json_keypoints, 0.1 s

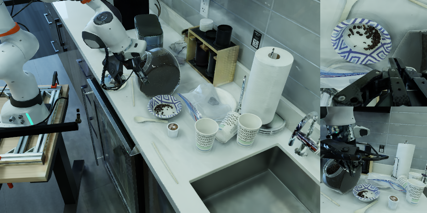R 516 -23 143, 41 13 -90, -39 92 -4, 7. Camera 506 -1091 921, 5 76 -65, 100 -6 0
{"arm": {"points": [466.5, -39.3, 251.2, 521.0, -35.8, 143.6, 510.6, -11.0, 142.5]}}

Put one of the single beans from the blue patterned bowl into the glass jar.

{"arm": {"points": [408.2, -0.1, 293.7, 463.9, 3.7, 187.0, 456.6, 22.3, 185.6]}}
